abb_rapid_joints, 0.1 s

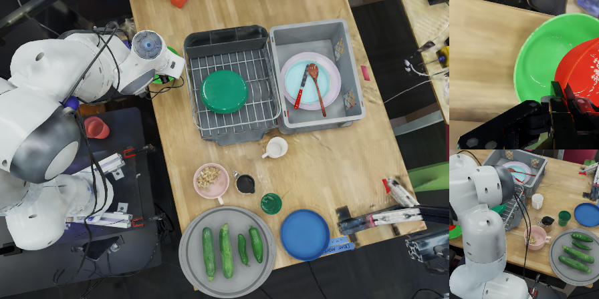R joints 8 17 40 -145 15 167 16, 300 396 144, -9 29 -95, -24 92 31, 4. Camera 442 -86 1114, 3 15 -99, 98 -18 0
MoveAbsJ [8.0,17.3,40.2,-145.3,15.4,167.3,16.0], vmax, fine, tool0;
g_MoveTo 4.1;

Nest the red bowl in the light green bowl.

MoveAbsJ [10.7,20.0,37.5,-143.6,13.3,169.1,18.3], vmax, fine, tool0;
g_MoveTo 0.0;
